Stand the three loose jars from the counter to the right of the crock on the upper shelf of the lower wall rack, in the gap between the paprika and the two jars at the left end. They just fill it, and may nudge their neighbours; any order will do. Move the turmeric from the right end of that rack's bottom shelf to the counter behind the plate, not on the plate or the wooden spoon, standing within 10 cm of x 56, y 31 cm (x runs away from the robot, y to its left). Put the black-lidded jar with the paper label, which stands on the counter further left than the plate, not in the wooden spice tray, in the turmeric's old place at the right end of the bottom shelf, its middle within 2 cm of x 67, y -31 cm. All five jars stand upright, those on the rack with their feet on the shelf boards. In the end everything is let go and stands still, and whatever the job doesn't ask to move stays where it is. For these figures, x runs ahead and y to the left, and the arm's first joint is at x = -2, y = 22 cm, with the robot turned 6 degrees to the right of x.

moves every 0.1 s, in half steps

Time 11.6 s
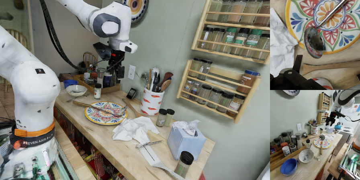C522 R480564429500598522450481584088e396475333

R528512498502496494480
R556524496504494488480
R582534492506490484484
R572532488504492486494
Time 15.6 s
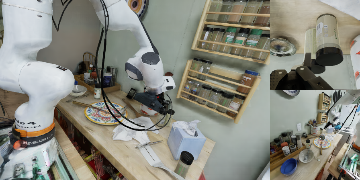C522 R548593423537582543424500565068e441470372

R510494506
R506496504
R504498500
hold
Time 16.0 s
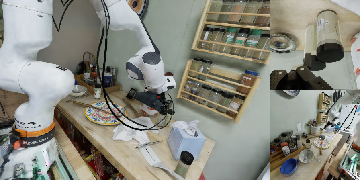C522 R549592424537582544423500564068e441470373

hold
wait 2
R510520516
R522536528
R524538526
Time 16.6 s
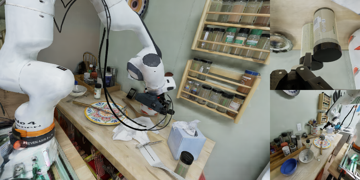C522 R549593427536581546423498564068e441471377

R532544524
R534544522494500500500
R532542522
R528536514
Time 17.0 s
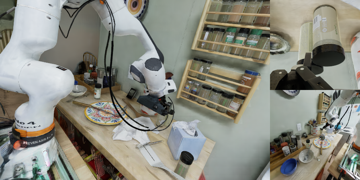C522 R553598431536581546423499563068e442475388

R524532510
R520528508
R518524508
R516522508
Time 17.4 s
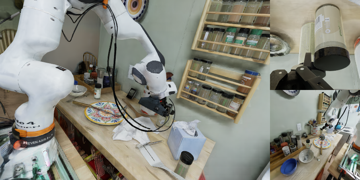C522 R555601433537582545423500563068e443478395

R516522506
R514522506
R512520504
R508516500
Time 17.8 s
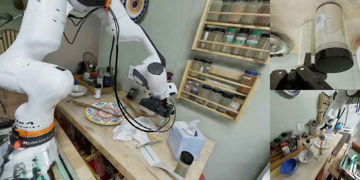C522 R557603435537582545423500563068e444480398

R506512498
R504508496
R502508496
R502506496
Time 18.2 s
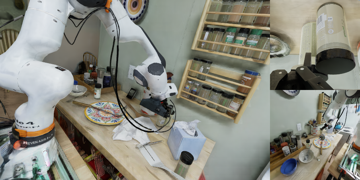C522 R557604435537582544423500563068e445481398

R500506496
R500504498
hold
hold
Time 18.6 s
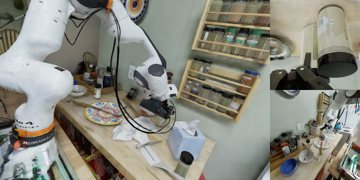C522 R557605434536582544423500564068e446481398

hold
hold
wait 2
R500498498500500500460
R500498498500500500460
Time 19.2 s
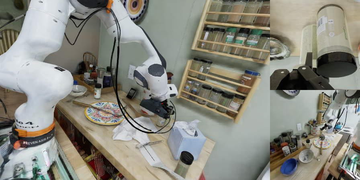C522 R557605435536582544423500564060e446481398

R500498498500500500460
R500498498500500500467
R498498498500500500472
R498498498500500500472
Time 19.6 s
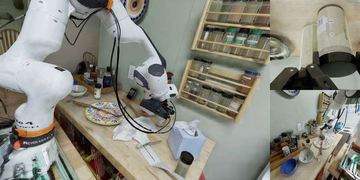C522 R557605435536582544423500564050e445481398

R498498498500500500472
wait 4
R496458494
R492420490
R488390492
R480374496
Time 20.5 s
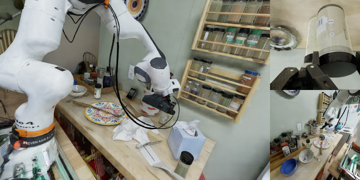C522 R559596433538583541423503564050e444477392

R472384500508500504490
R468398502508500504490
R468416502508500504490
R470428502508500504490
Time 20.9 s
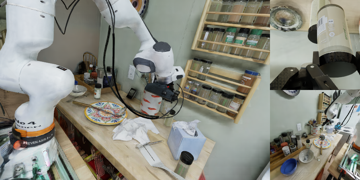C522 R559580432539582542423504564050e441471374

R476424498510500504490
R484416494510502502490
R504392480516504498490
R520372468520506492490
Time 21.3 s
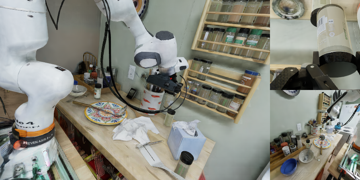C522 R560567430540580544424502565050e440469359

R532362458524506490490
R542358454526508488490
R548358454526508488490
R550362456524508488490
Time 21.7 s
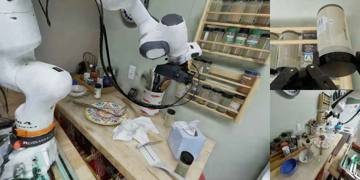C522 R568546421549570552428500569050e436469345

R552366456524506488490
R554368456522506488490
R556370456522504488490
R558370456522504488490
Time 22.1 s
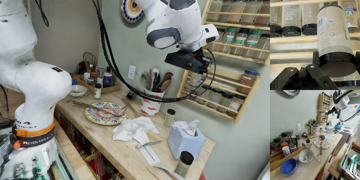C522 R577525412559558557432497573050e434470337

R560370458522502486490
R560370462522502486490
R542410484516498492490
R522450504510496498490
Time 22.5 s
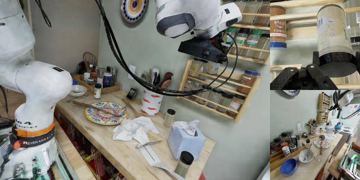C522 R585508403565547559435495576050e435472331

R508482520504494502490
R502498528500494502490
R502502528500494504490
R502502526500494504490
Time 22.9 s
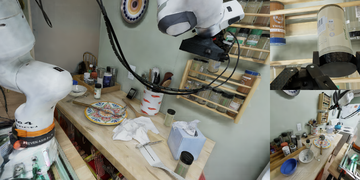C522 R586506405564546561434494575050e435472331

R504502520
R506500510
R506502502
R506502498
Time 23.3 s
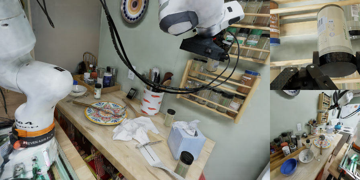C522 R586506407563547562433493574050e436472331

R504502498
hold
hold
hold
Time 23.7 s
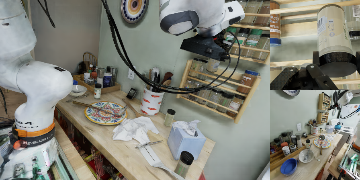C522 R586506407563547562433493574050e437472332

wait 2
R510498512500496498490
R524496526500494496490
R534494538500492494490
R540494546500492494490
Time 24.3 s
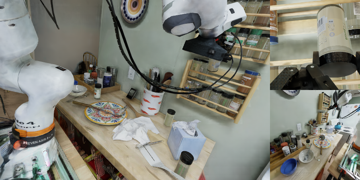C522 R589506410562546564431494572050e440473333

R542492546498492494490
R542490544498492494490
R538498538498492494490
R534504532498492494490
